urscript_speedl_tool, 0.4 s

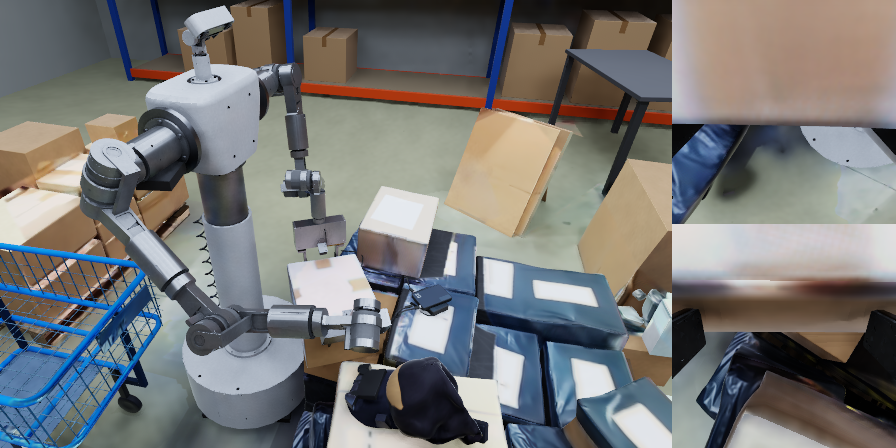R 30 936 815, -11 87 48, 97 -1 24, 94. L -49 948 1139, 3 100 -7, -97 1 -24, 94. Camera 1167, 0 56 83, 100 0 0

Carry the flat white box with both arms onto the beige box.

speedl(in_tool([0.001, 0.001, -0.001, 0.00, 0.00, 0.00]), a=5) # right
rq_move(0) # right
speedl(in_tool([-0.002, -0.002, 0.000, 0.00, 0.00, 0.00]), a=5) # left
rq_move(0) # left
